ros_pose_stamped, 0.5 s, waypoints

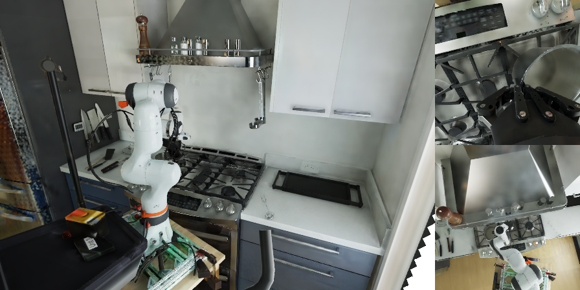R 388 338 150, -2 10 -99, -8 99 10, 7. Camera -502 -835 857, 69 62 -38, 67 -74 0
pose: {position: {x: 0.3875, y: 0.3382, z: 0.1499}, orientation: {x: 0.042, y: -0.998, z: -0.052, w: 0.006}}
gripper: {position: 0.0066}

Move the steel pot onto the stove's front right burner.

pose: {position: {x: 0.3925, y: 0.3412, z: 0.1716}, orientation: {x: 0.038, y: -0.998, z: -0.053, w: 0.005}}
gripper: {position: 0.0000}
